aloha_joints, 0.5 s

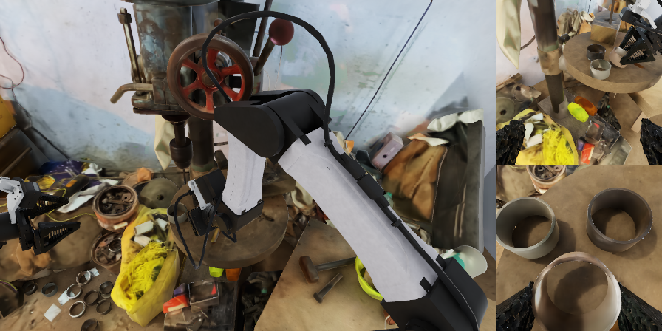R joints 35 155 69 40 3 4, 417 38 34, 60 34 -73, 50 -86 1, 61. L joints 40 149 75 -29 71 103, 361 335 131, 55 -78 -31, -82 -58 1, 94. Camera -80 -4 623, 77 -12 -63, -11 -99 6
[0.699, 2.602, 1.301, -0.501, 1.233, 1.803, 1.00, 0.611, 2.712, 1.202, 0.695, 0.055, 0.061, 0.65]

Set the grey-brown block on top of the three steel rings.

[0.699, 2.602, 1.301, -0.501, 1.233, 1.803, 1.00, 0.612, 2.705, 1.200, 0.704, 0.057, 0.063, 0.98]
